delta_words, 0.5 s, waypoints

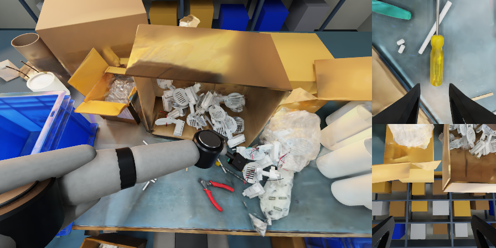R 300 166 38, 2 62 78, -100 0 3, 89. L 87 539 188, 4 100 8, -57 9 -82, 33. Camera 590, 0 86 50, 100 0 0

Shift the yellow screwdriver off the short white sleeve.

R close 1 L right 3 down 5 near 1 tipaway 0 open 1
